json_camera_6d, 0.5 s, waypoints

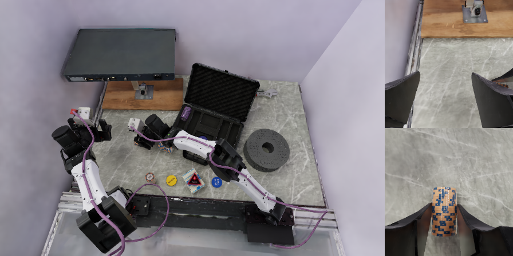R -250 63 993, -84 12 53, 16 -87 46, 39. L -392 -9 859, 3 -67 74, 100 4 -1, 83. Camera 956, 2 -46 -89
{"right": {"position": [-0.250, 0.063, 0.993], "rotation": [-0.516, -0.470, -0.716, 0.162, -0.875, 0.457], "gripper": 0.039}, "left": {"position": [-0.392, -0.009, 0.859], "rotation": [0.027, -0.744, -0.668, 0.999, 0.042, -0.006], "gripper": 0.083}}

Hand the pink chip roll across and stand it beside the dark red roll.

{"right": {"position": [-0.258, 0.031, 0.947], "rotation": [-0.447, -0.450, -0.773, 0.164, -0.891, 0.425], "gripper": 0.025}, "left": {"position": [-0.392, -0.009, 0.859], "rotation": [0.025, -0.743, -0.668, 0.999, 0.041, -0.007], "gripper": 0.083}}
